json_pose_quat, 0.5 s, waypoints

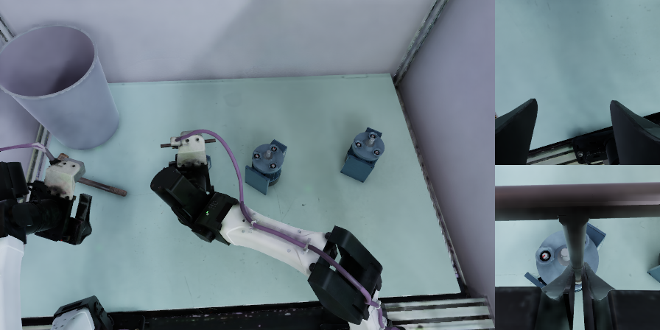R 353 110 175, 91 16 -37, 17 -99 -1, 7. L 199 355 175, 47 -12 -87, -25 -97 0, 69. Camera -41 -21 926, 47 0 -88, 4 -100 2
{"right": {"position": [0.353, 0.110, 0.175], "rotation": [0.053, -0.826, -0.066, -0.557], "gripper": 0.007}, "left": {"position": [0.199, 0.355, 0.175], "rotation": [0.032, 0.960, -0.120, 0.251], "gripper": 0.069}}

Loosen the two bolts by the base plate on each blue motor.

{"right": {"position": [0.355, 0.114, 0.167], "rotation": [0.044, -0.824, -0.061, -0.561], "gripper": 0.000}, "left": {"rotation": [0.032, 0.960, -0.120, 0.252], "gripper": 0.070}}
